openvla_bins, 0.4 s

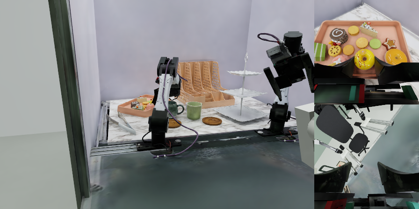R 450 -41 720, -39 58 -71, -73 28 63, 88. L -16 -16 1487, -82 21 54, 48 -27 83, 60. Camera 478, 0 -95 -30

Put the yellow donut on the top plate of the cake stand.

128 128 128 128 128 128 255 130 66 110 147 131 125 129
